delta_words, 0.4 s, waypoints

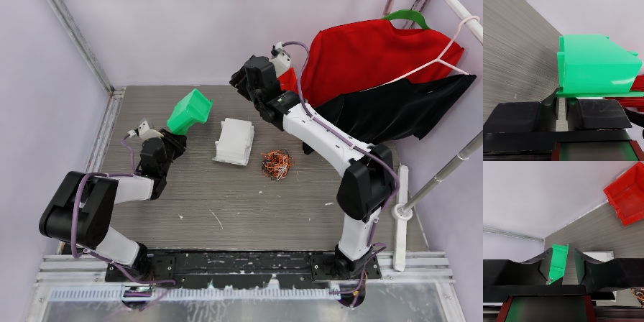R -7 574 605, -18 33 93, 72 68 -10, 46. L -219 754 522, 5 27 96, 76 -63 14, 10. Camera 854, -1 87 49, 100 1 0

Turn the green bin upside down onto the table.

R right 27 down 58 away 14 tipnear 6 tipright 15 close 1 L left 24 up 16 near 5 tipaway 6 cw 5 tipleft 13 close 10
